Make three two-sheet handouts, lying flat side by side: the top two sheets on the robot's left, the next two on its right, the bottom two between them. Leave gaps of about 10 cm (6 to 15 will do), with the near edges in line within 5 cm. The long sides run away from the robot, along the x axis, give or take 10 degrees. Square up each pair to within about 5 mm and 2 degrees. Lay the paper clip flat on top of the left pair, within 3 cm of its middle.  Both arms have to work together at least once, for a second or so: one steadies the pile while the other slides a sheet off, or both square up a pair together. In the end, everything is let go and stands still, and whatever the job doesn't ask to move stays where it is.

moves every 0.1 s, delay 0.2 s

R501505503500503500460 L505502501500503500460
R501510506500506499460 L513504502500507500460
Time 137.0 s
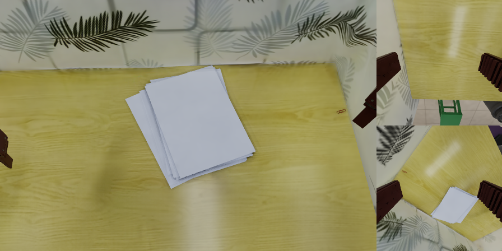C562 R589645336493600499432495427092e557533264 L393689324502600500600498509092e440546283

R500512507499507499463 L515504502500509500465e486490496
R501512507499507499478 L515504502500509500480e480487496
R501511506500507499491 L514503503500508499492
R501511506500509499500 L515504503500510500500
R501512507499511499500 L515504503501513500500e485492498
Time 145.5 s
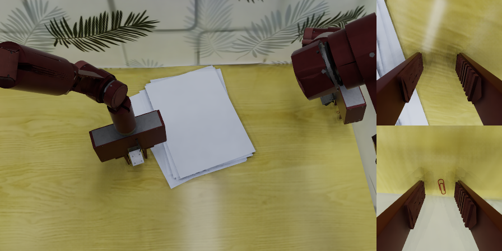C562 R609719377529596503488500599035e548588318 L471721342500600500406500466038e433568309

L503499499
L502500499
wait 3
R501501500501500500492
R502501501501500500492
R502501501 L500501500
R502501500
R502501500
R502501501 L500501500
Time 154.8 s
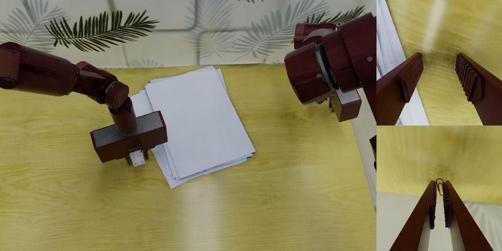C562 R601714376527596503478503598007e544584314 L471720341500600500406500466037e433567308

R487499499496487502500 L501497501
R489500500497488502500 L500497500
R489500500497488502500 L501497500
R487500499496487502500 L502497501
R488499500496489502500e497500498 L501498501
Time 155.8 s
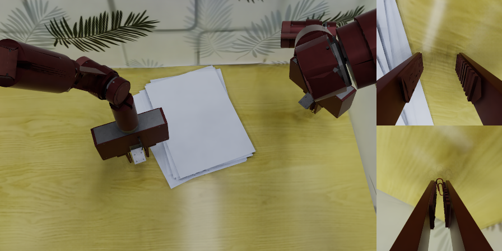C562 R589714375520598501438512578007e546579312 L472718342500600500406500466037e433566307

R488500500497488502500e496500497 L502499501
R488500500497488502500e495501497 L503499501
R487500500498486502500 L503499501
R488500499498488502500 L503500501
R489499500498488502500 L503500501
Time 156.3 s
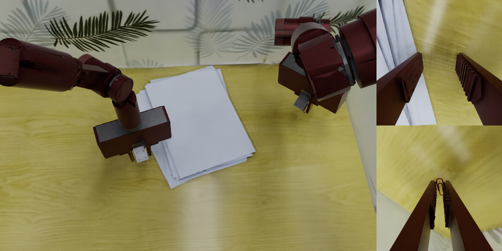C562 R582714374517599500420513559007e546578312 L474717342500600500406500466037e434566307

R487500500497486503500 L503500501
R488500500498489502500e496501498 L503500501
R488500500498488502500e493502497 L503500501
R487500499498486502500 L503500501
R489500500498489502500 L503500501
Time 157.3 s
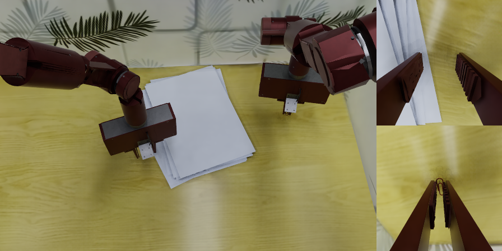C562 R569714373508600498402509516007e549575311 L477716344500600500406500466037e436566307

R489500500499489502500 L503500501
R488500500499488502500 L503500501
R486500500499485503500 L503500501
R489500500499488503500e497502499 L503500501
R489500500499489502500e494503498 L503500501
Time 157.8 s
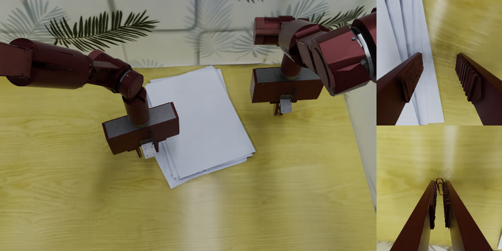C562 R562714373505600497401504490007e549575311 L478716345500600500406500466037e437567307

R487500499499486502500 L503500501
R488500499499488503500 L503501501
R488500500499488503500 L503501501
R486500500500486503500e496502499 L503500500
R488500500500488502500e493502498 L503500501
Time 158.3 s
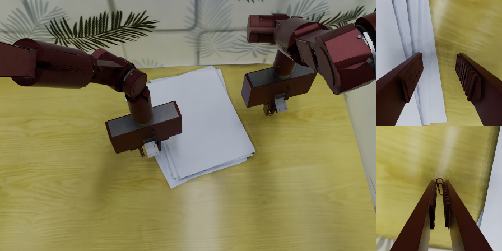C562 R556714373501600497405500467007e549574311 L480716345500600500406500466037e438568307

R489500499500488502500 L503500501
R487500500500486503500 L503500501
R488500500500489503500 L503500501
R488500500500488503500e497502500 L503501501
R487501499500486503500e495503499 L503501501
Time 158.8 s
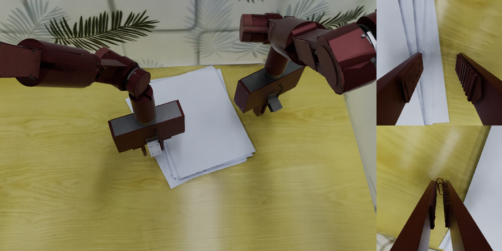C562 R550714372497600496416495446007e550574311 L481716346500600500406500466037e439568307

R489501499500488502500 L503500501
R489500499500488502500 L503500501
R486500500500486503500 L503500501
R489500500501488503500 L503500501
R489500499501488503500e497502499 L503500501
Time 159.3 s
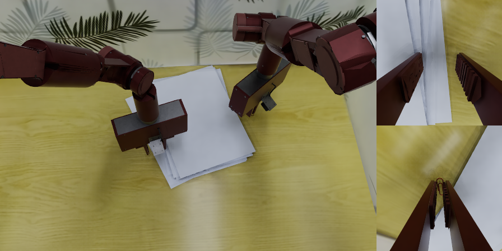C562 R544714372494600495431492429007e550574311 L483716346500600500406500466037e440569307

R487500499501486503500e495503499 L503500501
R489500500501489502500 L503500501e498503503
R488500500501488503500 L503501501e498503503
R486500500501486504500 L503501501
R488501499500489503500e498503501 L503500501
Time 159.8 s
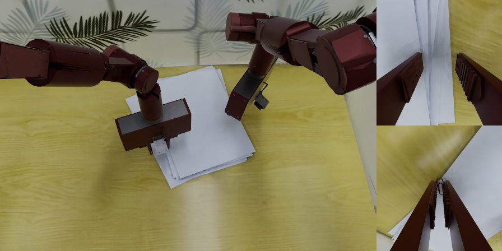C562 R537714371489599494452490413007e550575312 L485716347500600500406500466037e440570308

R489501500501488503500e495504499 L503500501
R487500500502486503500 L503501500
R489500499501489502500 L502501500
R488500499501488503500 L503500501
R487500500502486504500 L504500501
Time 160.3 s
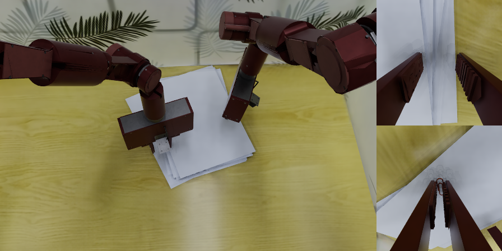C562 R530714371485599493474489404007e551575312 L486716348500600500406500466037e441571308

R488501500502488503500e497502500 L503500501
R489501499502488503500e494503499 L502501501
R487500499502487503500 L503501501
R488500500502489503500 L503501501
R489500500502489503500 L503501501
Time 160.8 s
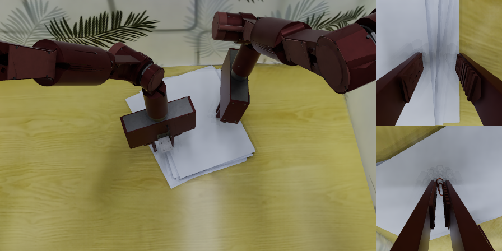C562 R524714371481598492499492400007e551576313 L488716348500600500406500466037e441572308

R489500499502488503500 L503501501
R489501499502489503500e496503500 L502501501
R493501500501493502500e493503498 L501501500
R494500500501494501500 L501501500
R492500499502492502500 L502502500
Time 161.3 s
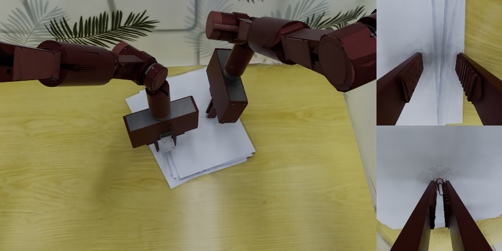C562 R518714370477597491519495402007e552577314 L489717349500600500406500466037e442573308

R492501500502492502500 L502502500
R493501500501493502500 L501502500
R494500500501494502500
R495501500501496501500e494502498 L501501500
R496502500e492503497 L500501500
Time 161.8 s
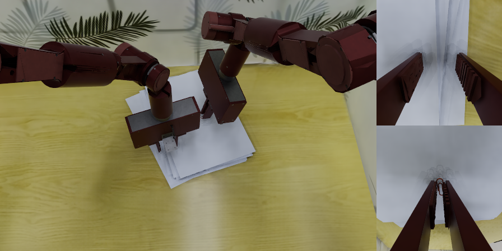C562 R515714370475596490532499405007e552578314 L490717349500600500406500466037e443573308

R496502499501498500500 L500502500
R496501500
R497501500500499500500
R497502499500499500500 L500501501
R497502500500498501500
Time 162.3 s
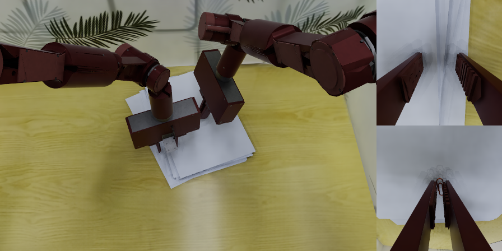C562 R513715370475596491535500406007e550579314 L490718349500600500406500466037e443574309

R498501500
R499501500 L500501500
R499502500
R500503500 L500501500
R500503500
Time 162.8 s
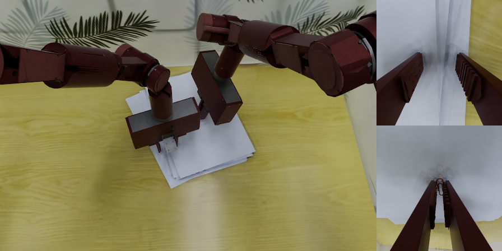C562 R511716370474596490536500407007e550580314 L490718349500600500406500466037e443574309

R500502500 L500501500
R500502500
R500503500 L500501500
R499503500
R499502500 L500501500
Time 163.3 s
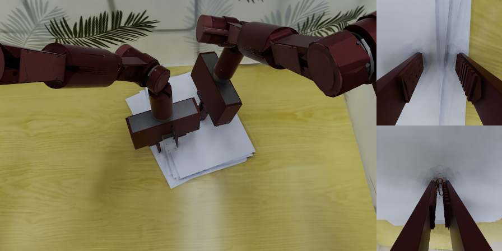C562 R511717369474596490536500407007e550581315 L490719349500600500406500466037e443574309

R500502500
hold
hold
hold
hold
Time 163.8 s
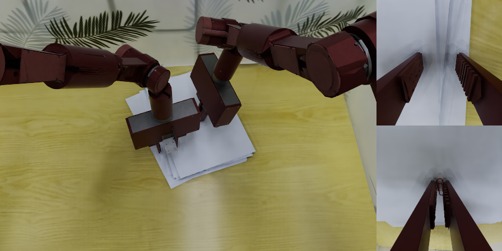C562 R511718369474596490537500407007e550582315 L490719349500600500406500466037e443575309

hold
L500501500
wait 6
R500500500500500500516 L500500500500501500463
R500499500500500500516 L500500500500501500463
R500499500500500500505 L500500500500500500485
L500500500500500500493
R500496500 L500500500500500500493
R500493500 L500500500500500500493
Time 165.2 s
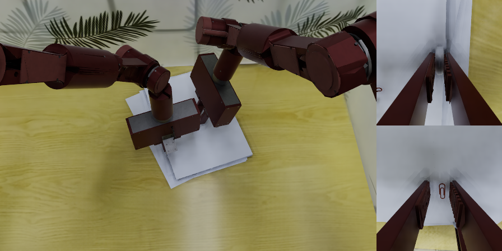C562 R511718369474596490537500407023e550581315 L490719349500600500406500466009e443575309

R500492500
R500492500
R500495500 L498496499
R500498500 L496492499
L491494499
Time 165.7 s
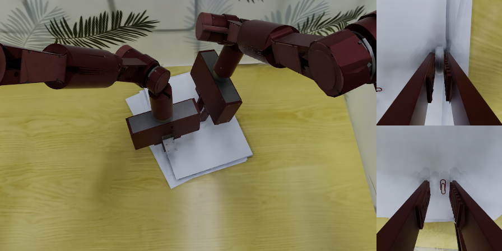C562 R511715370474596490537501407023e550580314 L490719348500600500406500466009e443574309

L487497497500501500493
L487499496
L487499497
L486499497500501500493
L486499496
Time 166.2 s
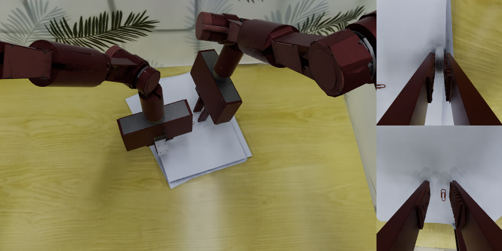C562 R511715370474596490537500407023e550580314 L484717346500600499406500467009e439571309

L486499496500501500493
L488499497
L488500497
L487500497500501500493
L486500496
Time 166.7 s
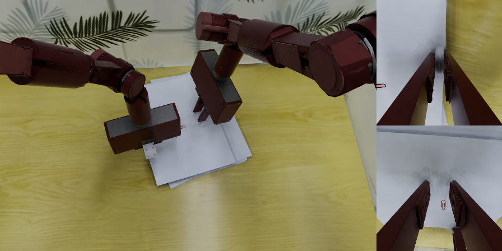C562 R511715370474596490537500407023e550580314 L478717344500600499405500469008e435568308

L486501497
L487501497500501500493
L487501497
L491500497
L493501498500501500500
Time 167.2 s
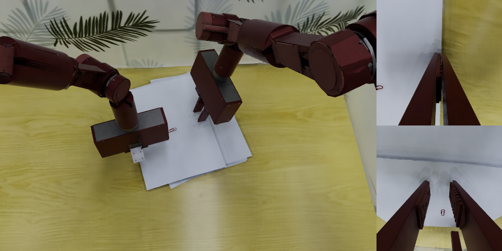C562 R511715370474596490537500407023e550580314 L471718342500600499404500470000e431566309

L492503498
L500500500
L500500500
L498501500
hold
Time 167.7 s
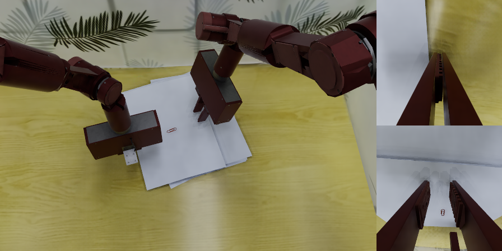C562 R511715370474596490537500407023e550580314 L469718341500600500404500471000e429566309

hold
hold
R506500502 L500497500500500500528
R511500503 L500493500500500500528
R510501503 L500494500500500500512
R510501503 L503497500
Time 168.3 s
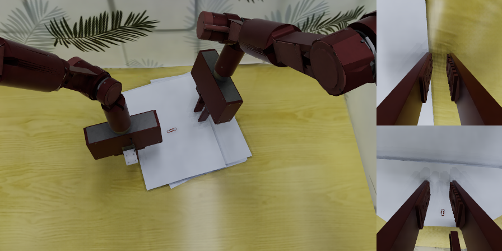C562 R513715370474596490537500407023e551579315 L468717341500600499404500471028e429565308

R511500503 L505499501
R511501503 L506500501
R509501503 L506500501500499500500
R508501502e498501500 L505500501
R508500502e497501499 L504500501
